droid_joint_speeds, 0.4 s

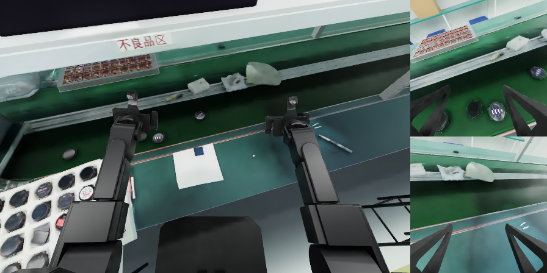R joints -5 9 1 -86 1 1 34, 606 -269 129, 84 -8 -54, 1 -99 16, 99. L joints 7 -10 0 87 0 -1 -34, 616 277 150, 86 9 -51, 0 -98 -18, 99. Torso joints 18. Base. Camera 219 25 647, 50 1 -86, 0 -100 -1

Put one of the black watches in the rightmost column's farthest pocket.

[0.00, 0.00, 0.00, 0.00, 0.00, 0.00, 0.00, 0.01, 0.00, 0.00, 0.00, 0.00, 0.00, 0.00, 0.00, 0.01, 0.000, 0.051, 0.002, -0.035]
